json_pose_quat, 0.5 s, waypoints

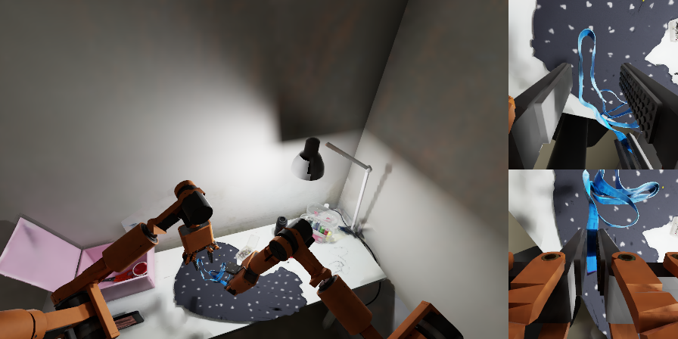R 397 76 143, 16 39 -91, 93 -37 0, 8. L 458 167 162, 1 0 -100, 55 -84 1, 41. Base. Camera 61 -1 890, 77 2 -64, 4 -100 1
{"right": {"position": [0.397, 0.076, 0.143], "rotation": [0.120, -0.808, -0.548, -0.180], "gripper": 0.008}, "left": {"position": [0.458, 0.167, 0.162], "rotation": [0.002, 0.959, 0.285, 0.003], "gripper": 0.041}, "base": [0.000, 0.000, 0.000]}

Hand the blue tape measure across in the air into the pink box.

{"right": {"position": [0.397, 0.075, 0.143], "gripper": 0.001}, "left": {"position": [0.456, 0.171, 0.136], "rotation": [0.000, 0.956, 0.293, 0.000], "gripper": 0.000}}
